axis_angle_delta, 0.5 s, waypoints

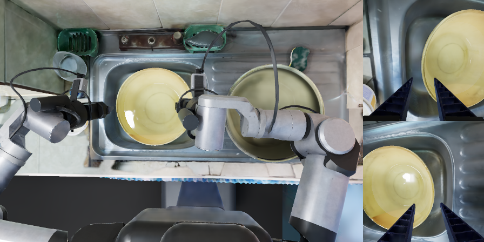R 362 11 211, 27 18 -94, -1 -98 -19, 47. L 355 324 171, 24 -25 -94, 2 -96 26, 40. Camera 297 -7 1033, 1 7 -100, 0 -100 -7

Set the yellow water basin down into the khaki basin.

right position: -0.4 0.1 -4.5; rotation: 0.47 0.80 0.38 1.2; gripper: 4.7
left position: 0.5 -0.8 -0.3; rotation: -0.64 -0.70 -0.31 2.1; gripper: 4.1
